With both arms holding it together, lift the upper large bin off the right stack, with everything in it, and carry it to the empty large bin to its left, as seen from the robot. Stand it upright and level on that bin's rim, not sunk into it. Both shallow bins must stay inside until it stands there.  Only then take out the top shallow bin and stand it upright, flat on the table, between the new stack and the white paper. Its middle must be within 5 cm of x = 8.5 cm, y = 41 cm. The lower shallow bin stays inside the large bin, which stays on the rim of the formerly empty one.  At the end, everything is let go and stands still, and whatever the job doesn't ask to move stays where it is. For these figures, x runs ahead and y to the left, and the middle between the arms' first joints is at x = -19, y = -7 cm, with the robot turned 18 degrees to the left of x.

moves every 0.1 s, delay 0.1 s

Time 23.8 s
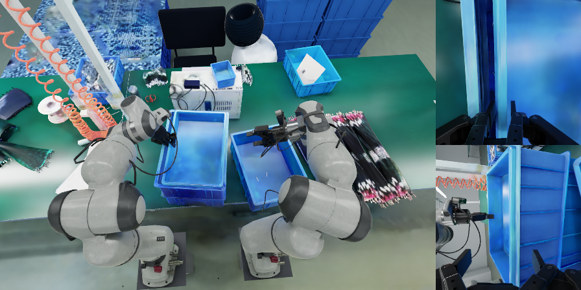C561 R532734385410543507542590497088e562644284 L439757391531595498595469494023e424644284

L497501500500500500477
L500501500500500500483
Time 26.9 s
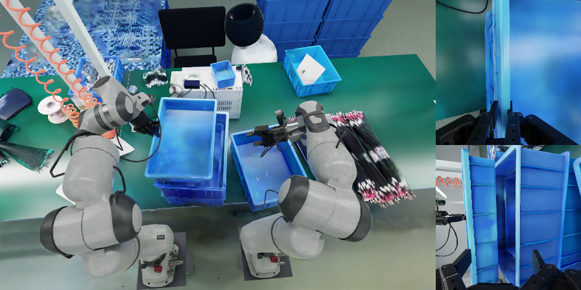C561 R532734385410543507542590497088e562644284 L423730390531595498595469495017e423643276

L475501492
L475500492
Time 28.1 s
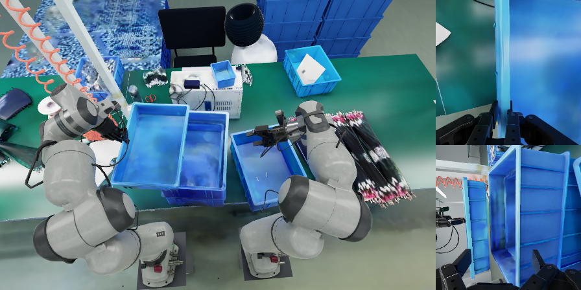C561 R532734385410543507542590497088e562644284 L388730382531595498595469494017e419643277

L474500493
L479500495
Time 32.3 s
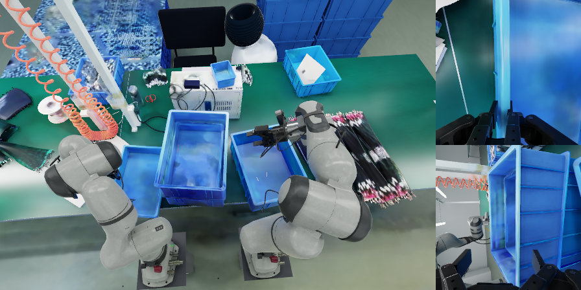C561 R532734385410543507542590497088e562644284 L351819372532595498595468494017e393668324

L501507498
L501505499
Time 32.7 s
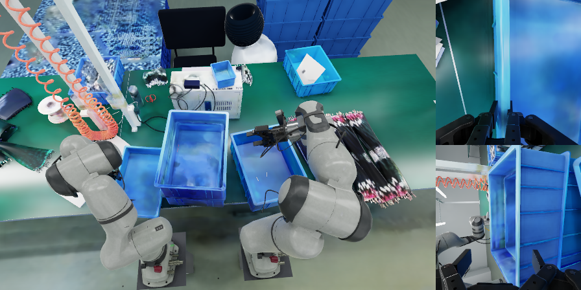C561 R532734385410543507542590497088e562644284 L351821372532595498595468494017e392669325

L500507498
L500507498
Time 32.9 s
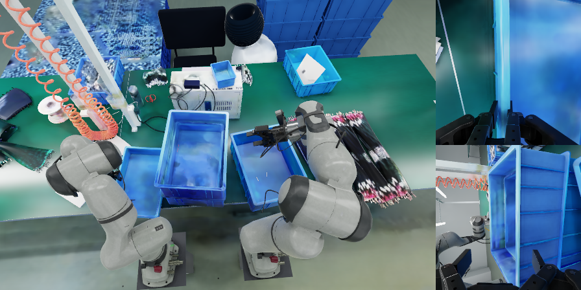C561 R532734385410543507542590497088e562644284 L351823372532595498594468494017e392670325

L500508498
L500507498
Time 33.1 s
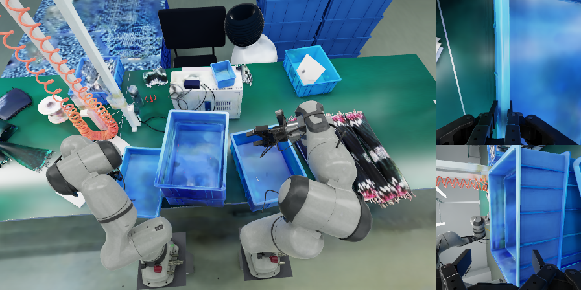C561 R532734385410543507542590497088e562644284 L351823372532595498594468494017e392670326

L501505498
L501504498
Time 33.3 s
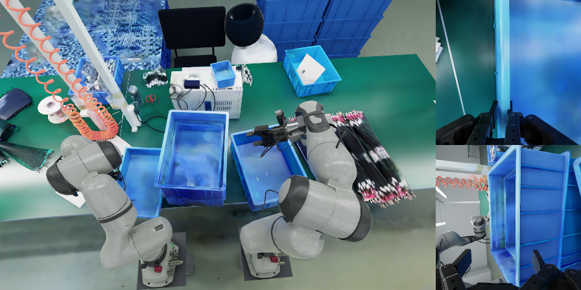C561 R532734385410543507542590497088e562644284 L351823372532595498594468494017e392670326

L501504498
L501504498
L501504498
L501504498
L501504498
L501504498
L501504498499501500540
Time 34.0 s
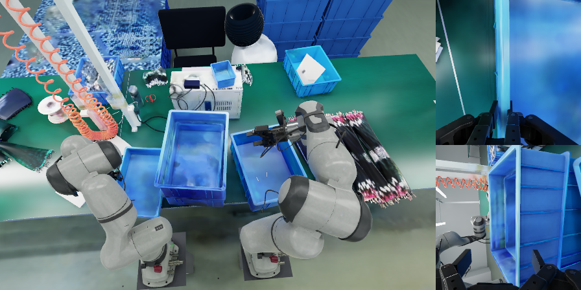C561 R532734385410543507542590497088e562644284 L351823372532595498594468494017e392670326

L500503498499501500540
L498497498499501500540
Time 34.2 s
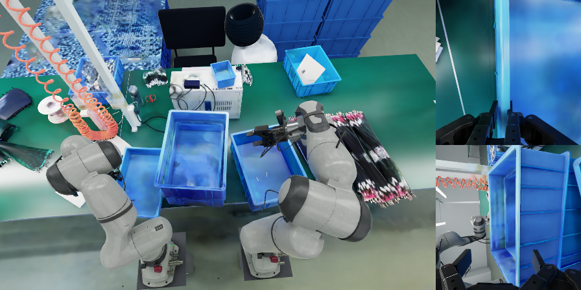C561 R532734385410543507542590497088e562644284 L351824372532595498594467494026e391671326

L495490498500500500540
L492474498500500500540
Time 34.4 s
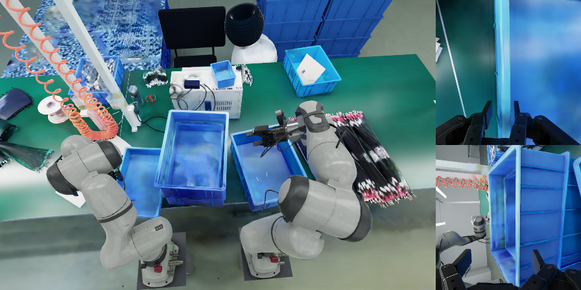C561 R532734385410543507542590497088e562644284 L350822372532595498594468494044e392670325

L490463497499500500540
L491453497499500504534
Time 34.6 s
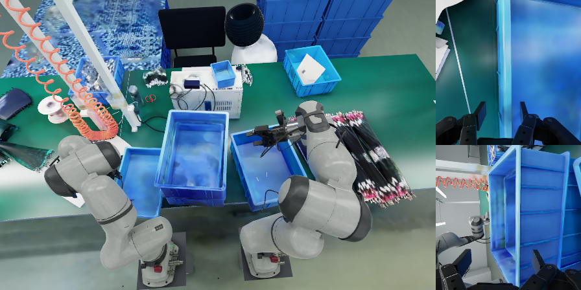C561 R532734385410543507542590497088e562644284 L348815372532595498594468494063e393666322

L494450497499501509525
L500449497500501512516
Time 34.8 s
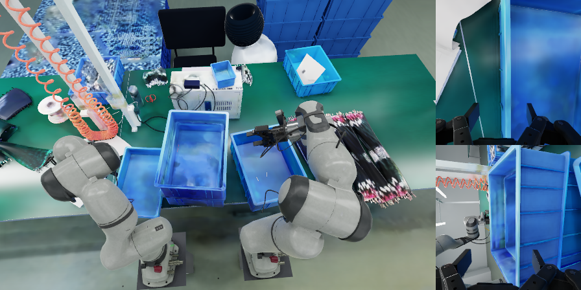C561 R532734385410543507542590497088e562644284 L345804373527596499596473493081e397660316

L502450496500500512507
L500460495499500509500
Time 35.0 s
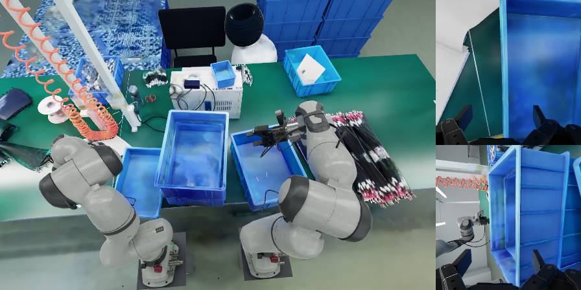C561 R532734385410543507542590497088e562644284 L346793373518598500598482493088e402654309

L500468495499500507500
L500482497499500504500
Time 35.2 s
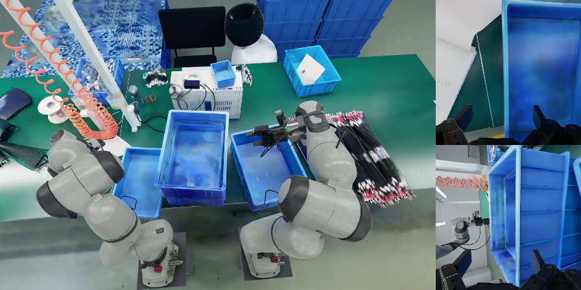C561 R532734385410543507542590497088e562644284 L345786372513599500599487493088e405651304

L501489497499500503500
L500497497
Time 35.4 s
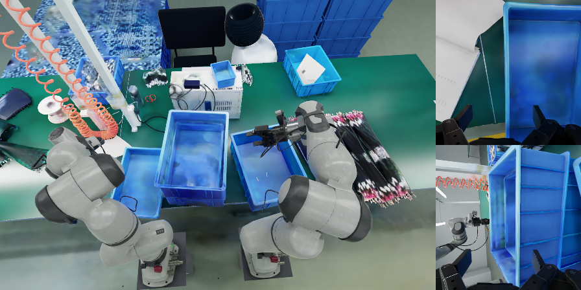C561 R532734385410543507542590497088e562644284 L345783372511599500599489493088e407650301

hold
L500501498
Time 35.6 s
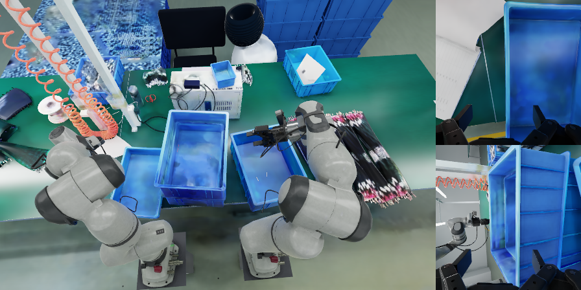C561 R532734385410543507542590497088e562644284 L345783372511599499599489493088e407650301

L500501498
hold
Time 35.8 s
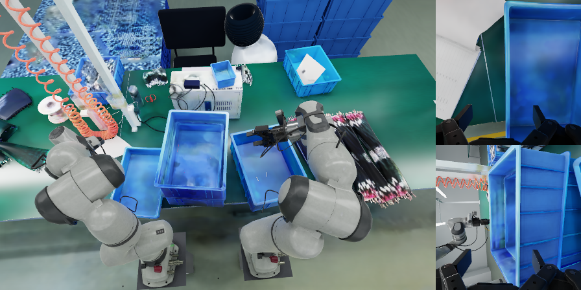C561 R532734385410543507542590497088e562644284 L345783372511599499599489493088e407650301

hold
hold
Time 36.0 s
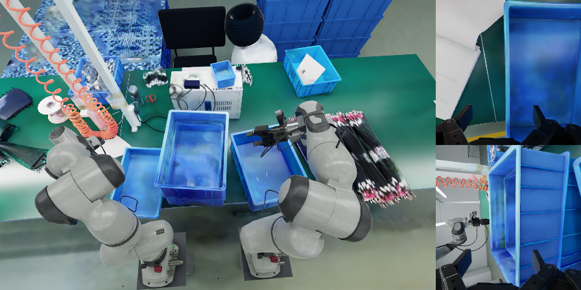C561 R532734385410543507542590497088e562644284 L345783372511599499599489493088e407650301

hold
hold
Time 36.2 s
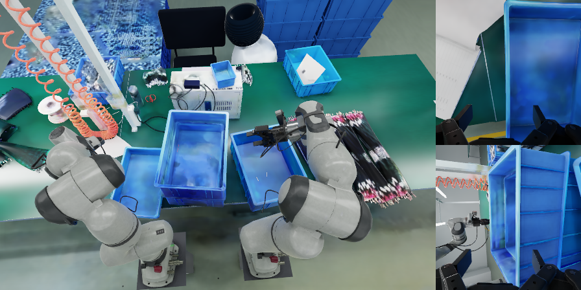C561 R532734385410543507542590497088e562644284 L345783372511599499599489493088e407650301

hold
hold
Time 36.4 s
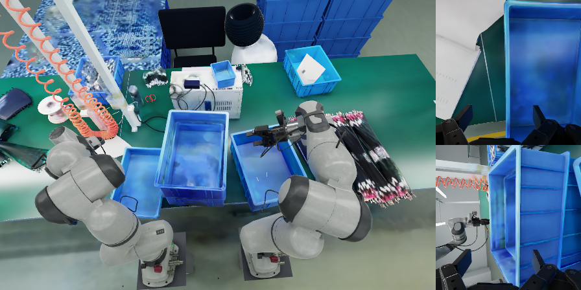C561 R532734385410543507542590497088e562644284 L345783372511599499599489493088e407650301

hold
hold
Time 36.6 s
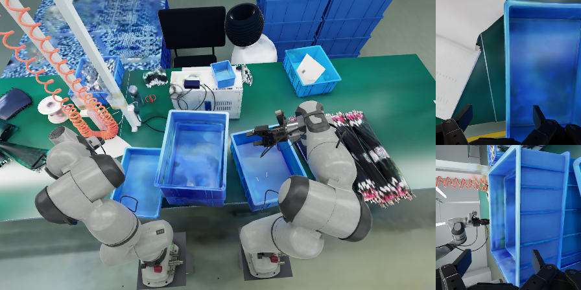C561 R532734385410543507542590497088e562644284 L345783372511599499599489493088e407650301

hold
hold
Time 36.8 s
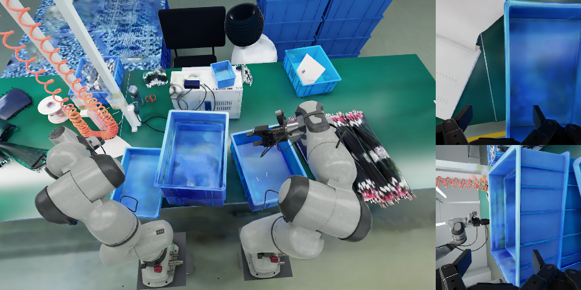C561 R532734385410543507542590497088e562644284 L345783372511599499599489493088e407650301

hold
hold
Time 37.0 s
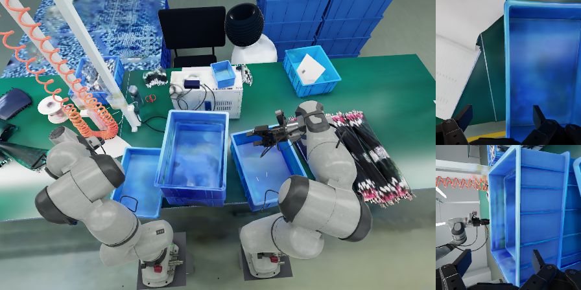C561 R532734385410543507542590497088e562644284 L345783372511599499599489493088e407650301

done
